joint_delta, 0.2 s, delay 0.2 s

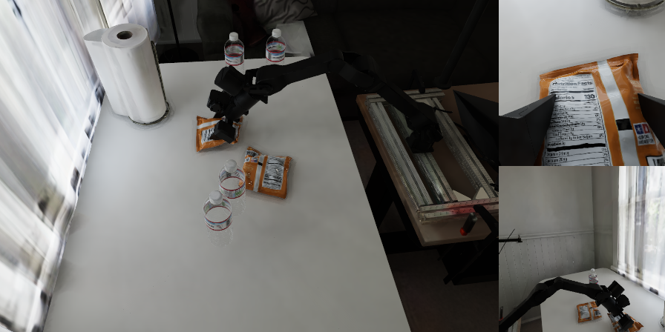R joints -10 143 119 -27 0 0, 622 -110 37, 63 -11 -77, -18 -98 -1, 86. Camera 597 693 848, -6 -62 -78, -99 10 0

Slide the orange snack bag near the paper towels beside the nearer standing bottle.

R480480476473502498501
